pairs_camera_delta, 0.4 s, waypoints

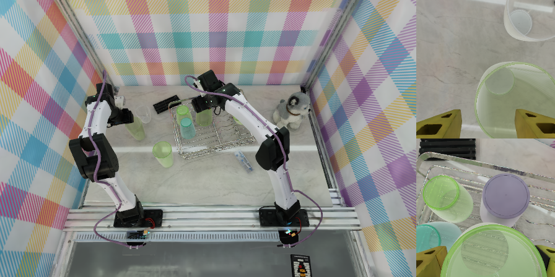R -19 -162 950, -30 -7 95, 86 -45 24, 63. L -389 -81 997, 0 19 98, 99 -15 3, 39. Camera 960, -1 -50 -86

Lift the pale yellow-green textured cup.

R: position x=+3 y=+32 z=+43 rotation rx=-0.1 ry=-0.1 rz=+0.2 grip=-40 | L: position x=-4 y=+5 z=+38 rotation rx=+1.5 ry=-0.1 rz=+0.1 grip=+1
